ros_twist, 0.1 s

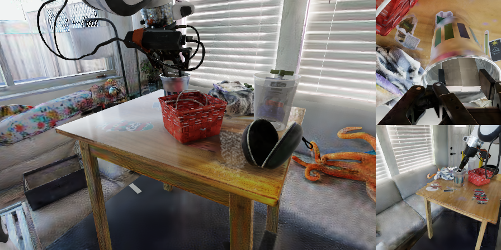R 540 104 117, 36 19 -91, -47 88 0, 48. Camera 106 -439 248, 61 69 -39, 74 -67 -2

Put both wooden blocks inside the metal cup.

twist: {linear: {x: -0.003, y: 0.003, z: -0.023}, angular: {x: 0.00, y: 0.00, z: 0.00}}
gripper: {position: 0.009}
